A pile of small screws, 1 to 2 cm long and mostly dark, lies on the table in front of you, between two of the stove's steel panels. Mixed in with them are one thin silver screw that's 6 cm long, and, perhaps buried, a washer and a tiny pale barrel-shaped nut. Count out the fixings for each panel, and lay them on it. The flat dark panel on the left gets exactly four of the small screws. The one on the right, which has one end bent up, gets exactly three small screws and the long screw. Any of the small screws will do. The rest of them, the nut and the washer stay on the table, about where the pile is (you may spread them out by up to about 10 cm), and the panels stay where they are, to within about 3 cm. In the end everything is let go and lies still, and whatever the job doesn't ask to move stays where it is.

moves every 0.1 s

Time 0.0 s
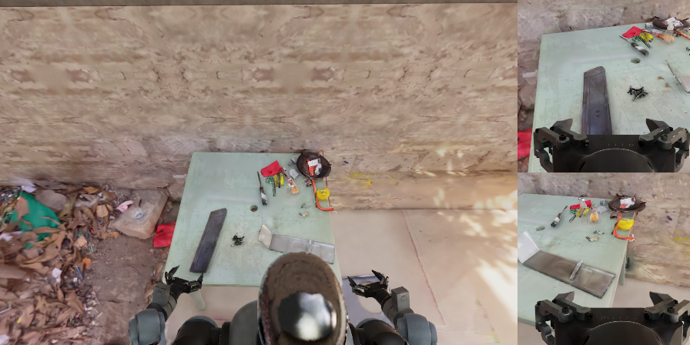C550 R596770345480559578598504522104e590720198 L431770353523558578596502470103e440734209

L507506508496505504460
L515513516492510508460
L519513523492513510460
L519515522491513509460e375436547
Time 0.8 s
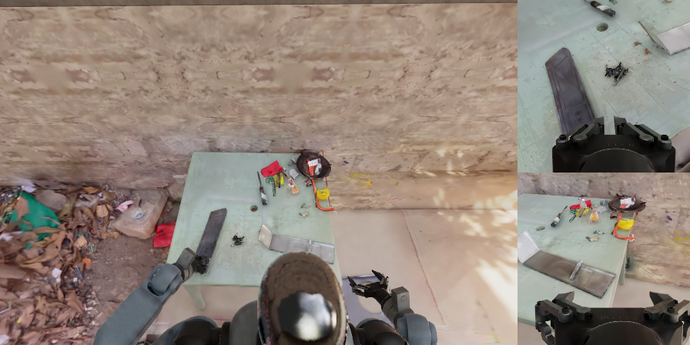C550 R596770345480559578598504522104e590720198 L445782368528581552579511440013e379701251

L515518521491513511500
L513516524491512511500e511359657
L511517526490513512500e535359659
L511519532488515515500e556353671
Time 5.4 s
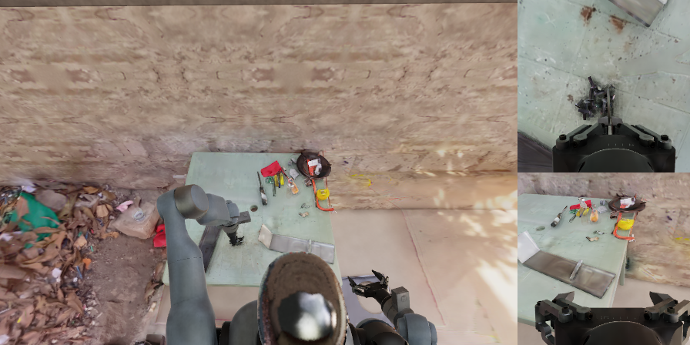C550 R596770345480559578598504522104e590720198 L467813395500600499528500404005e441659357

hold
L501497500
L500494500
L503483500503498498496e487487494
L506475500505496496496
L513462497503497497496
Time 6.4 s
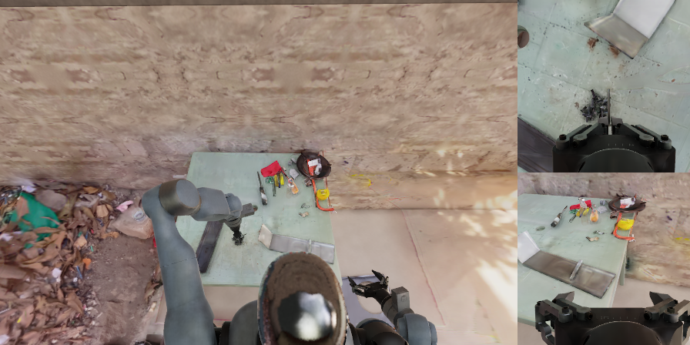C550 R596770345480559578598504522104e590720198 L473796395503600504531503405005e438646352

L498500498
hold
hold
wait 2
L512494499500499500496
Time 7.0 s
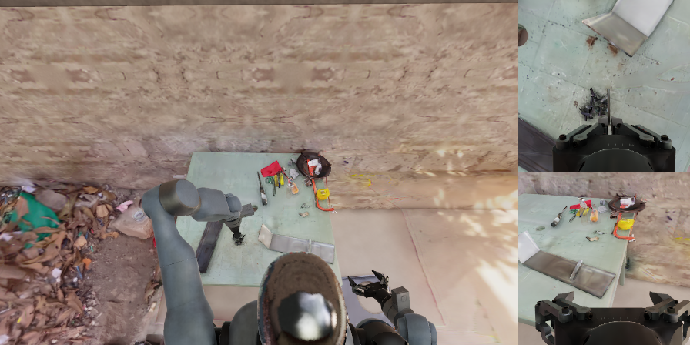C550 R596770345480559578598504522104e590720198 L473796394503600504532503405005e438646352

L525489497501497499496
L536487497502498498496
L536490495501498499496
L536494495500497499496e523496503
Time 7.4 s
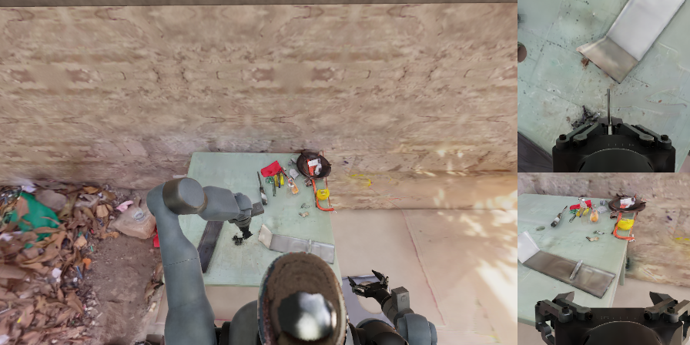C550 R596770345480559578598504522104e590720198 L485792393504600505537503407005e442644352

L538497496501497499496e524498503
L536498498502498499496
L537500497501497498496
L536503496501497499496
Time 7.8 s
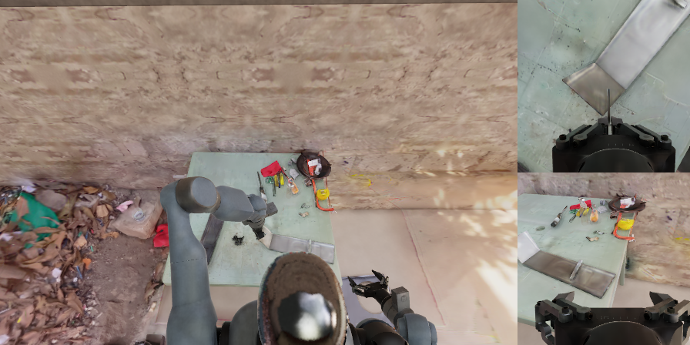C550 R596770345480559578598504522104e590720198 L500791392505600507541504409005e450645354

L536504496501497499496
L537507496501497499496
L535510497501497499496
L534514496501497499496
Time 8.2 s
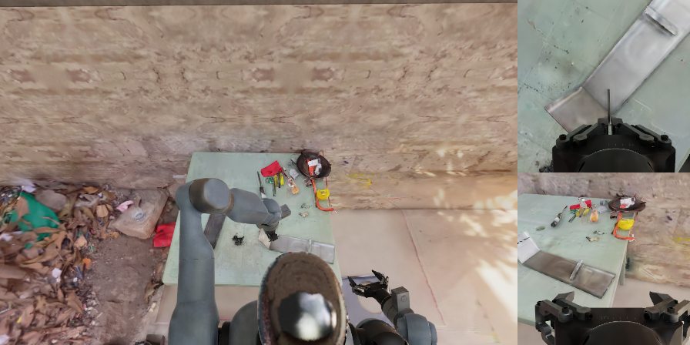C550 R596770345480559578598504522104e590720198 L513794391506599508546505411005e458650356

L533516497501497499496
L533518497500497498496e511528508
L533519497501497498496e508531508
L531520497501496498496
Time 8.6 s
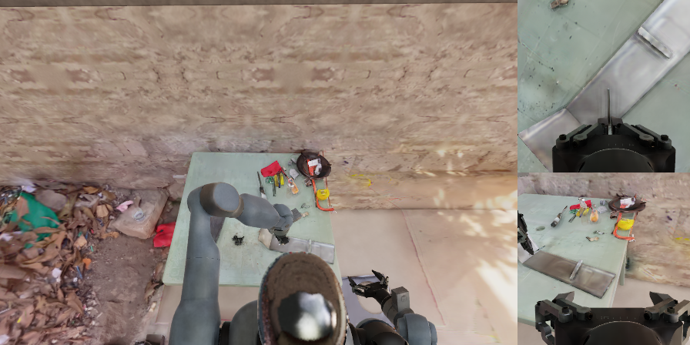C550 R596770345480559578598504522104e590720198 L525802389507599510550505414005e463659359

L533519495500497499496
L532518497501497499496
L529517498501496498496
L518511497500497498496
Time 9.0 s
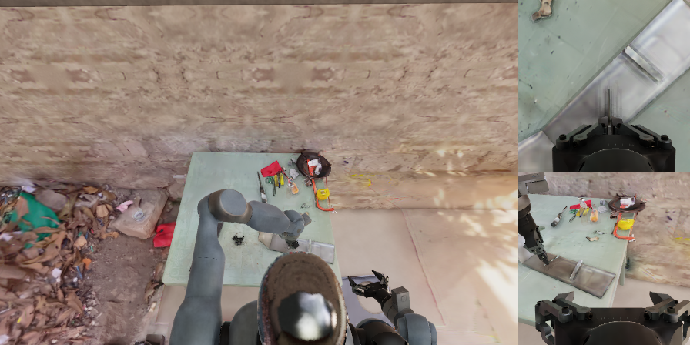C550 R596770345480559578598504522104e590720198 L536808388508599511554505416005e467671361

L513507499
L513506500
L510506499500499500514
L505503499500499500506
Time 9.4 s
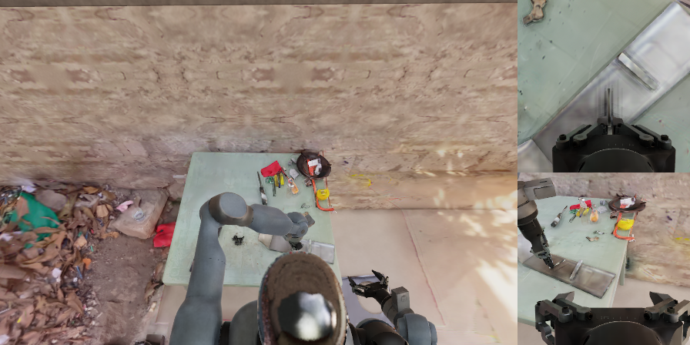C550 R596770345480559578598504522104e590720198 L540810388507599511555505416009e467676361

L502497501
L502493500
L500481501
L498471502
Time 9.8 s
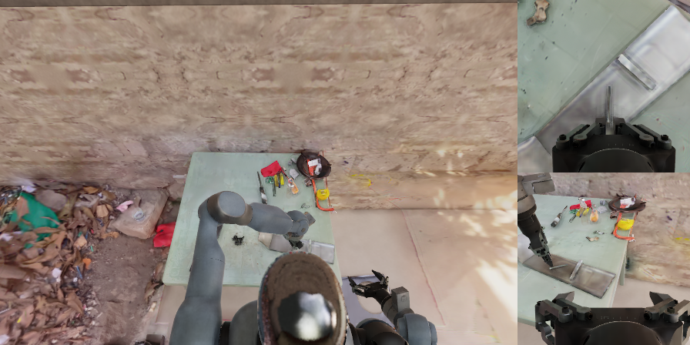C550 R596770345480559578598504522104e590720198 L539806388507599511555505417011e466674361

L499479502
L501493500
L501501498
hold
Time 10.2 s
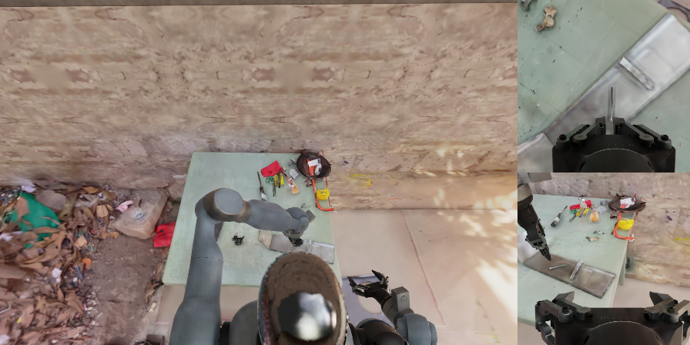C550 R596770345480559578598504522104e590720198 L539802389508599511555505417011e464670361

hold
L488496502499495500500
L476491505498489500500
L468486510499486500500
L469485510499486500500
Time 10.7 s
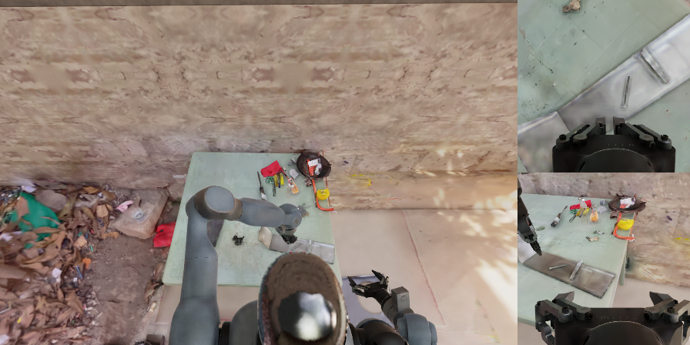C550 R596770345480559578598504522104e590720198 L531799390506599510565503424011e459668361

L468487508499486500500
L468487510499486500500
L467486509499487500500
L468486510499486500500
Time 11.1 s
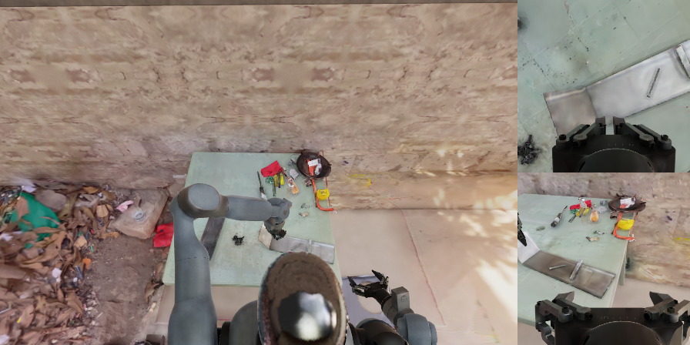C550 R596770345480559578598504522104e590720198 L516794393504600508581501441011e447662359

L467488509499486500500
L467489510499486500500
L466493510499486501500e472499494
L466496510499486501500e472504494
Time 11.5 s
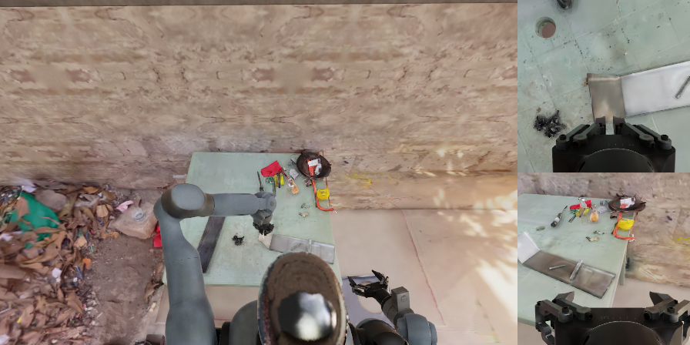C550 R596770345480559578598504522104e590720198 L502790396502600507591501459011e438660356

L468504507498486499500
L468509508498486499500
L467514508498486500500
L467516510499486501500
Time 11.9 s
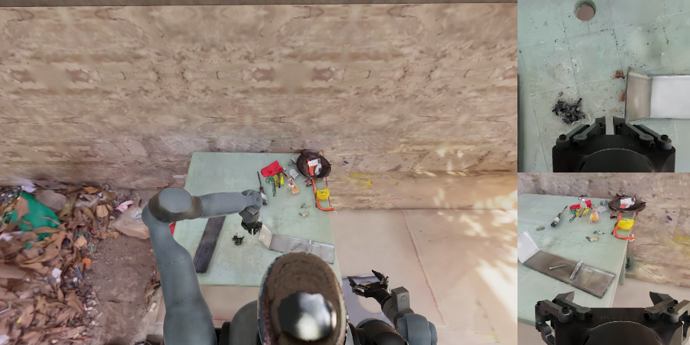C550 R596770345480559578598504522104e590720198 L490793399502600504597499477011e429663354

L468517509498485501500e479523496
L468518509498485501500e476527495
L482512506499491500500
L486509506500493500500
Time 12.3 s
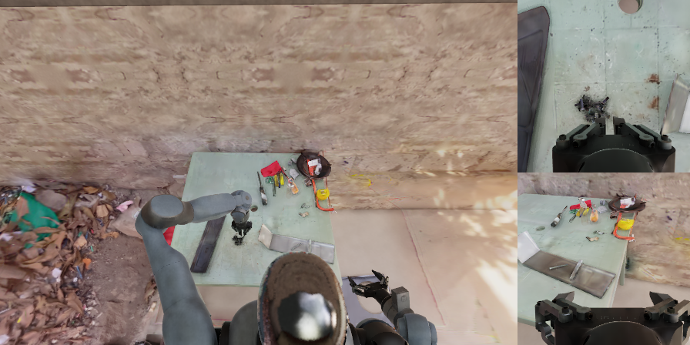C550 R596770345480559578598504522104e590720198 L479799401500600502600500493011e422671352

L485509507500491499500
L480511506499490500500e483522494
L487507503499494500500e485522494
L493506503499496499500
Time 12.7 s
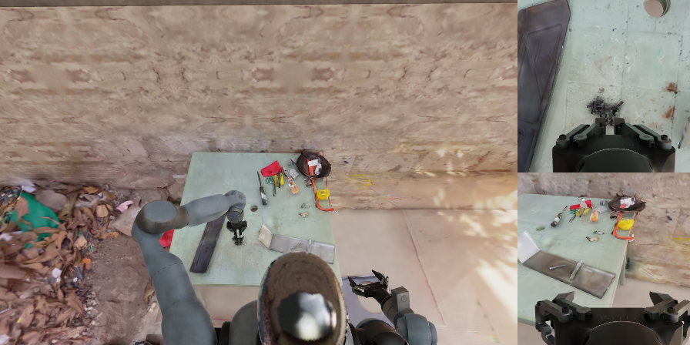C550 R596770345480559578598504522104e590720198 L474803402500600501600500503011e418676350

L492505504500496500500
L489505504500495500500
L491505503500496500500e490517494
L492504503500497500500e489520494
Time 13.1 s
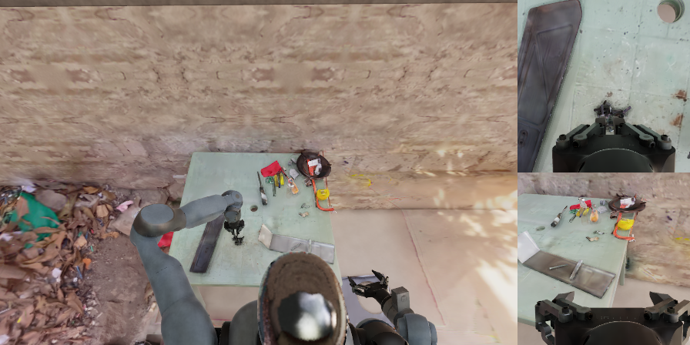C550 R596770345480559578598504522104e590720198 L470804403500600501600500508011e416680349

L495505501499497500500
L495503502500497500500
L495503503500497500500
L496503502e493515495
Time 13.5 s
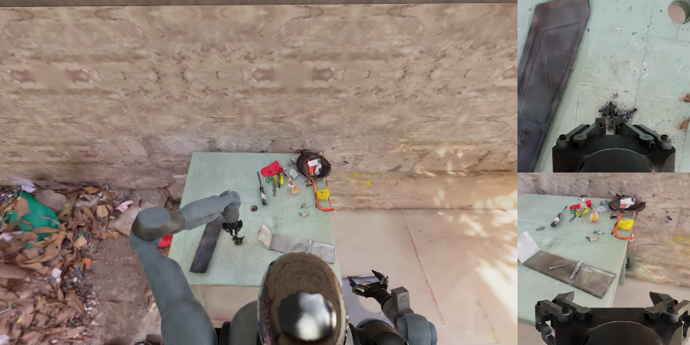C550 R596770345480559578598504522104e590720198 L468805404500600500599500511011e414683348

L498502502e494514495
L499501500
hold
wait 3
L502500499500491500500
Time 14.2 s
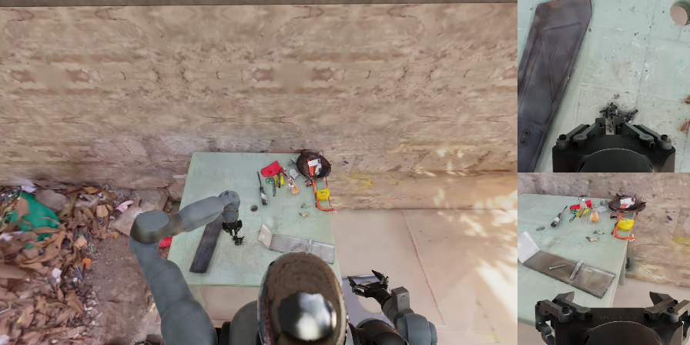C550 R596770345480559578598504522104e590720198 L468806404500600500599500512011e413686347

L505501497500484500500
L508502495500482500500e495523494
L509503493499482500500e493534490
L510504492499482499500
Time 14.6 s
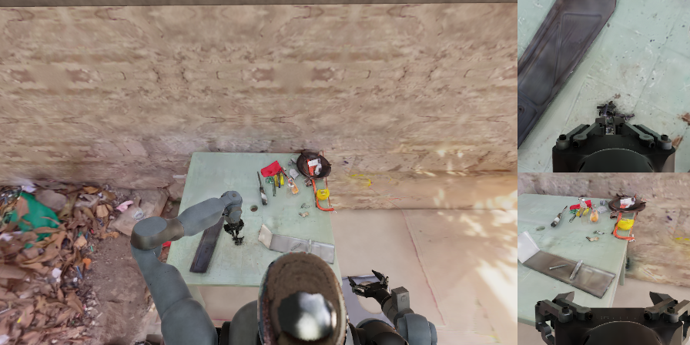C550 R596770345480559578598504522104e590720198 L470806403499600500592501540011e411694345

L510504493500482499500
L509502494500482499500e498525492
L509503493499482499500e499526492
L509503493499481499500
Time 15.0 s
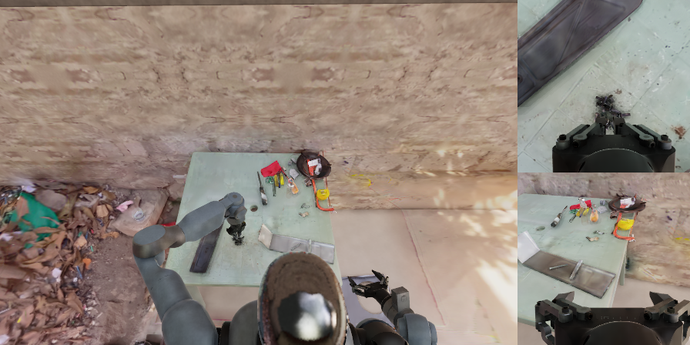C550 R596770345480559578598504522104e590720198 L473807402499600500578500563011e411704342

L509503494500482500500
L510502494500482500500e503524493
L511502493500482499500e503529490
L511504491499482498500
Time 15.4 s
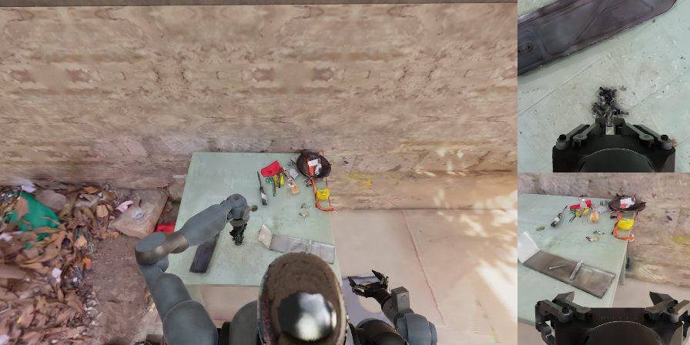C550 R596770345480559578598504522104e590720198 L475808400499600500558500581011e412711339

L510503493499482499500
L507507496500490500500e506520494
L504513497e507524492
L504515495
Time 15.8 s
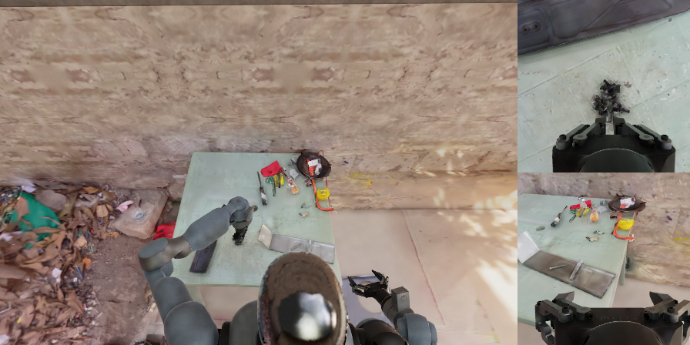C550 R596770345480559578598504522104e590720198 L477811399499600500548500588011e413718337

L501511498
L501506501
L501505500
L501503500500500500489e503509496
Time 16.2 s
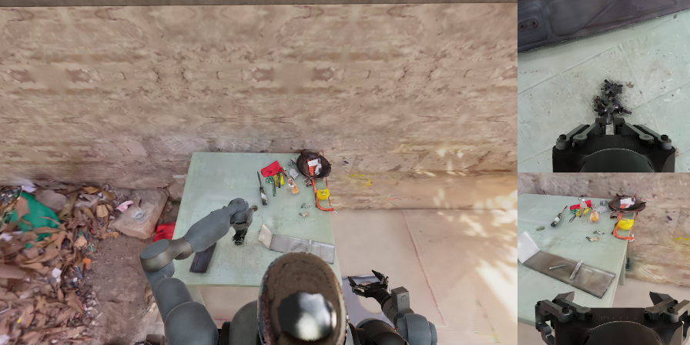C550 R596770345480559578598504522104e590720198 L477813399499600500548500588009e414719337

L501502500500500500489e502508496
L502502498499500499495
L502502498499500499495
L501502498500500500495
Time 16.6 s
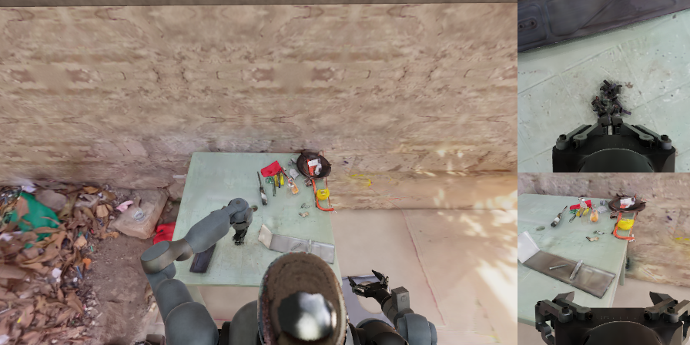C550 R596770345480559578598504522104e590720198 L478813399500600500548500588006e414721336

L501499499
L501496499
L503485499504506497495
L506474501509513494495
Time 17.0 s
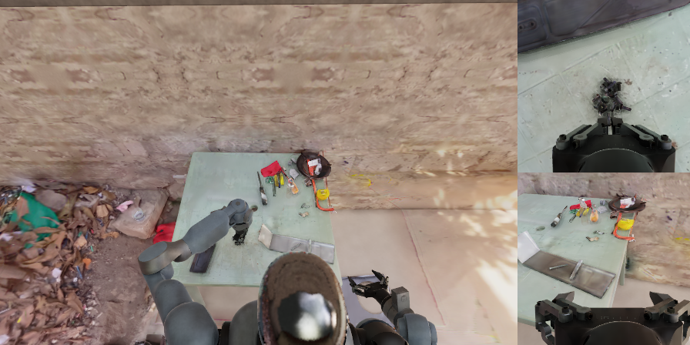C550 R596770345480559578598504522104e590720198 L478810399502600504553496585006e413720335

L513460501509511495495
L522452498505507497495e495495499
L518465501503504498495e501499502
L508486502
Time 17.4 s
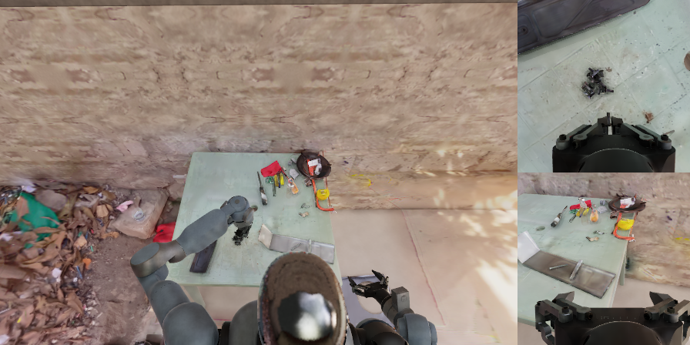C550 R596770345480559578598504522104e590720198 L484797399506599510559488580006e409718334

hold
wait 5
L510491499501506501495
L521482497501512501495
L534479498502516501495
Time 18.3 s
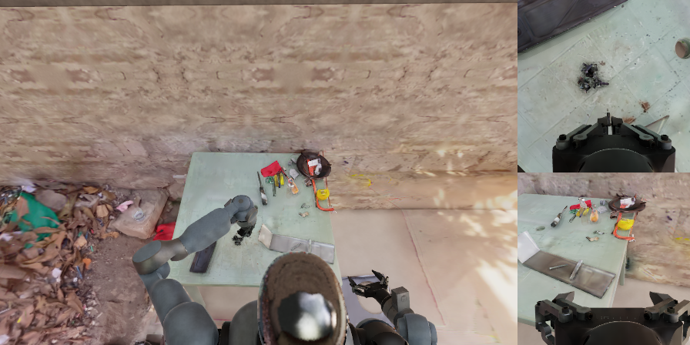C550 R596770345480559578598504522104e590720198 L489793398506599510568489572006e412717336

L535484498502515501495
L536492496501515501495
L535495496501515501495
L535501497501515502495e524493517
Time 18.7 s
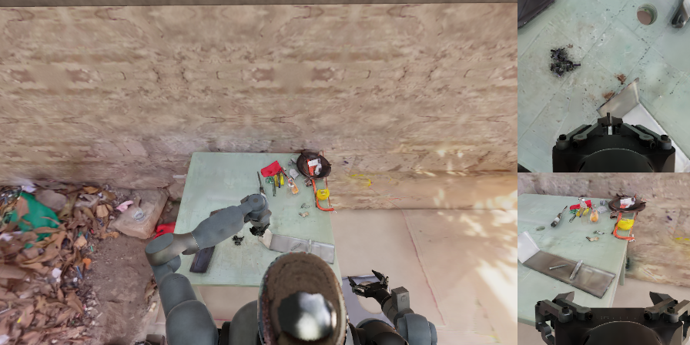C550 R596770345480559578598504522104e590720198 L503790396507599510582489555006e420716342

L534505497501514502495e525492517
L533510498501514502495
L531514498501514502495
L529519498501515501495
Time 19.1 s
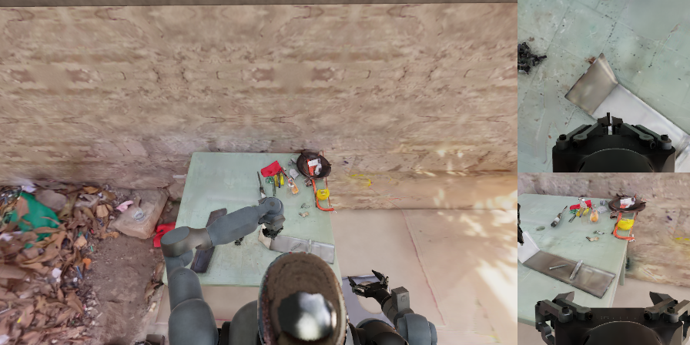C550 R596770345480559578598504522104e590720198 L515794394506599510592491539006e429715348

L527522499501515501495
L524525498501514502495
L525526496501514502495e525500507
L524525496501514502495e524498507
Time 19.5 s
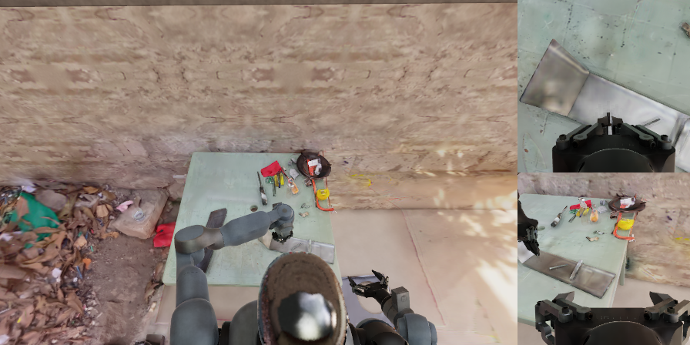C550 R596770345480559578598504522104e590720198 L528805392507599510598492515006e439717350

L521522500501513502495
L512512502501508501495
L507509502501503501495
L509509501500503501495
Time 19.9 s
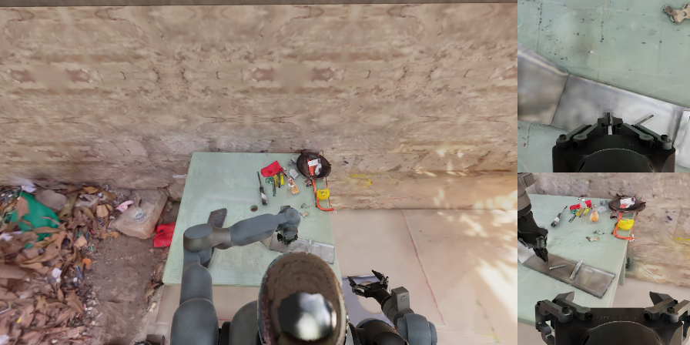C550 R596770345480559578598504522104e590720198 L532809393506599511600493505006e445717352

L508507498500502500514
L502503500500500500505
L499498501e499493503
L500493501e499490504
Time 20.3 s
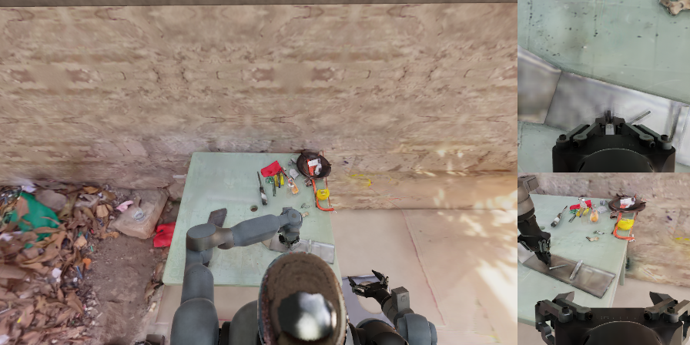C550 R596770345480559578598504522104e590720198 L534811392506599510600494503011e447717352

L498480504
L497471503
L499479503
L502490502
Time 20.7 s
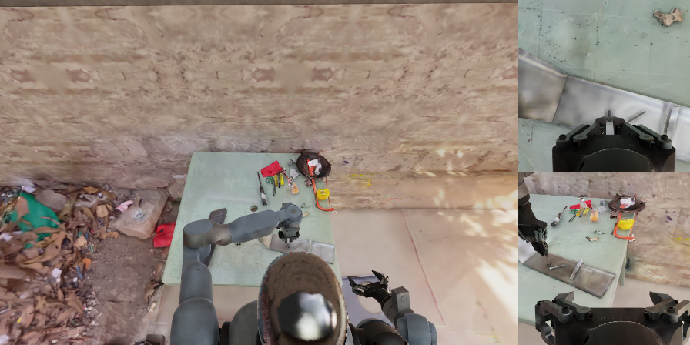C550 R596770345480559578598504522104e590720198 L534803393506599510600494503011e445713353

hold
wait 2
L488493504500506500500
L476487507499511501500
L468483511500513502500
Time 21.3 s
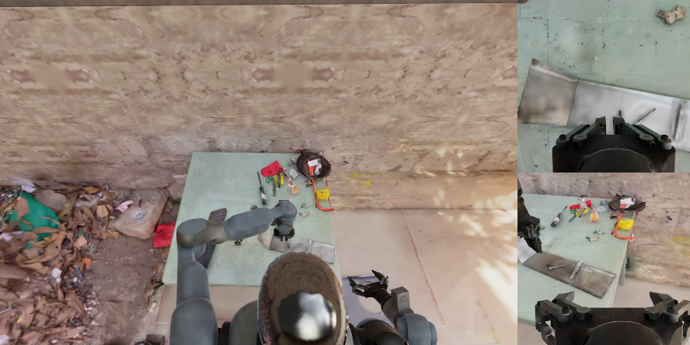C550 R596770345480559578598504522104e590720198 L527800394506599509600495493011e440710353

L470483509500514502500
L470484508499514501500
L470483508499513501500e478470502
L469484509499513501500e480461504
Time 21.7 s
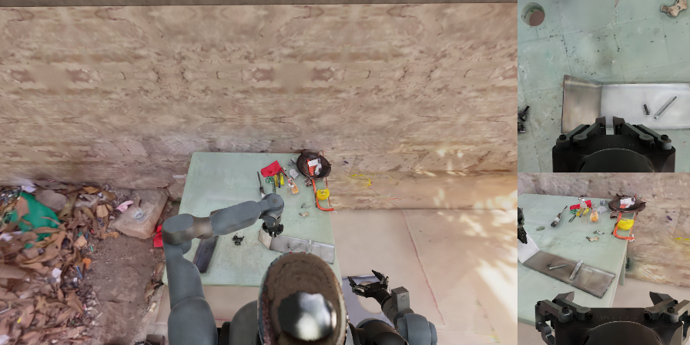C550 R596770345480559578598504522104e590720198 L514794396506600506596496474011e431698354

L468484510500514502500
L466488510500514502500
L460486515501514504500
L457494516501514505500e545410497
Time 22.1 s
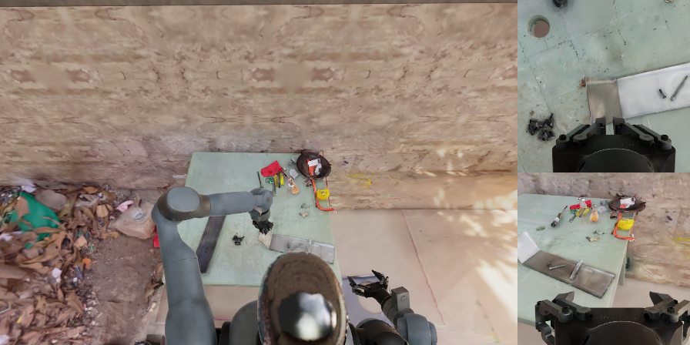C550 R596770345480559578598504522104e590720198 L503791398507600503589495455011e436663356

L455502517501513505500
L461513512500513504500
L466518511500513503500
L482512506500507502500
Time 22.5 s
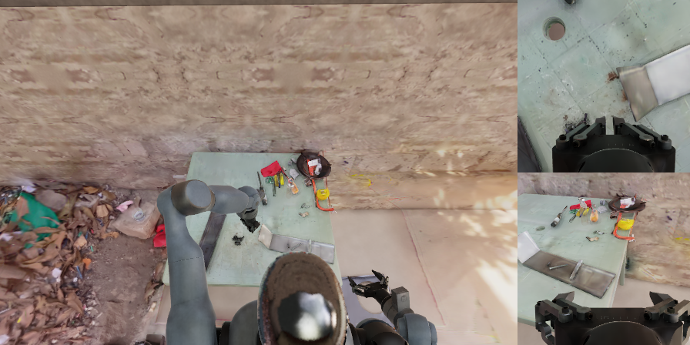C550 R596770345480559578598504522104e590720198 L489795402502600502579500439011e445653356

L485513504499505501500e509502502
L486514504499508501500e512502503
L481514507500508502500
L490509505500504501500
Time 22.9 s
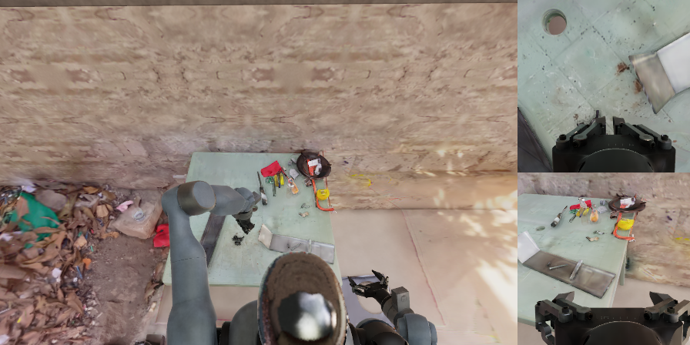C550 R596770345480559578598504522104e590720198 L483800403501600501573500432011e447655357

L493508503500503500500
L492508503500504500500e510501501
L491508502499504501500e512500502
L493505503500504501500
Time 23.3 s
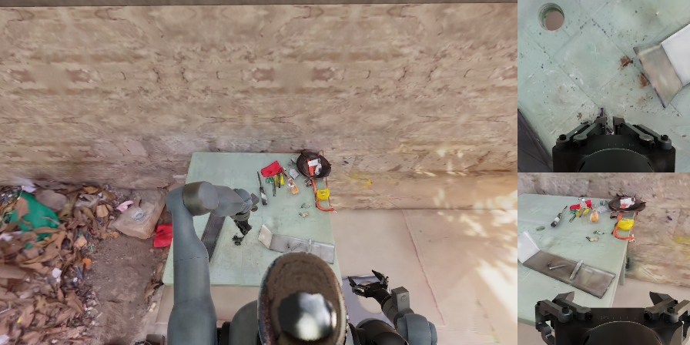C550 R596770345480559578598504522104e590720198 L480803404501600500569500428011e449656358

L495504505501503500500
L494506501500502501500
L494506501499502501500e507502501
L495505502499503500500e508502501
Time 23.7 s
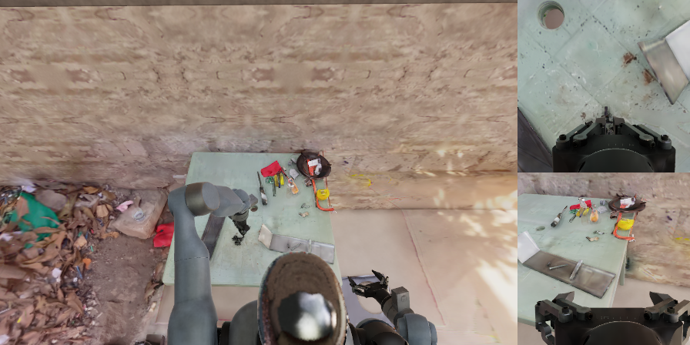C550 R596770345480559578598504522104e590720198 L478805404501600500566499425011e450656358

L496504503
L497502502
hold
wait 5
L502507501
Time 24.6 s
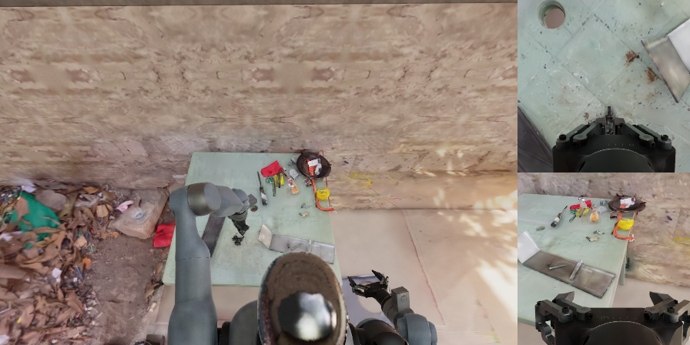C550 R596770345480559578598504522104e590720198 L477806405500600500566499424011e451657358

L503514502
L502516501
L501514501
L500510502
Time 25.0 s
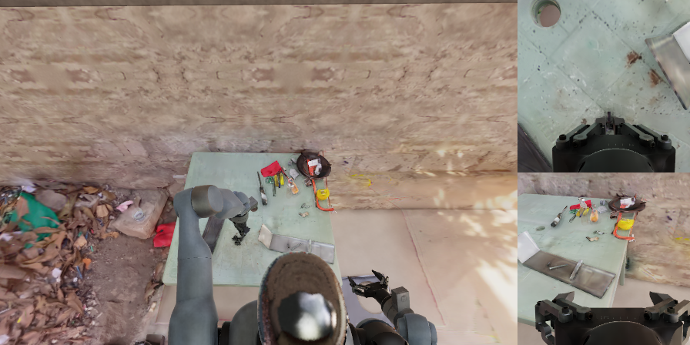C550 R596770345480559578598504522104e590720198 L478812405501600499566499424011e452662359

L500509501
L500506501
L499504501
L499503500501500501490
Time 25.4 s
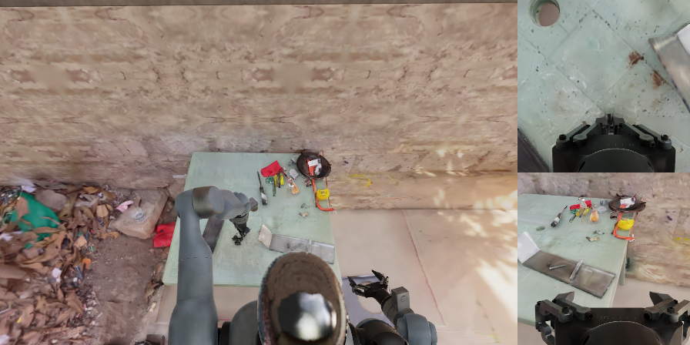C550 R596770345480559578598504522104e590720198 L478813406500600500566500425008e453664360

L499502499501500501490
L500502498500500500495
L500502498499500500495
L500502498499500500495
